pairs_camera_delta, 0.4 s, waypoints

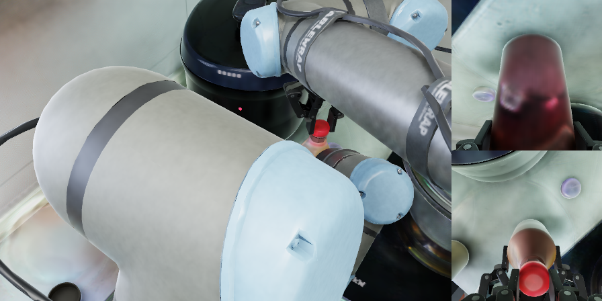R 157 -43 850, 0 68 74, 99 -11 11, 31. L 156 26 924, -12 -6 99, -99 12 -11, 75. Camera 799, 0 -67 -74

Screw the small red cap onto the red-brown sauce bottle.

R: position x=+0 y=+3 z=+3 rotation rx=-0.3 ry=-0.2 rz=-0.9 grip=-31 | L: position x=+0 y=+0 z=+0 rotation rx=-0.2 ry=+0.2 rz=+0.3 grip=-41
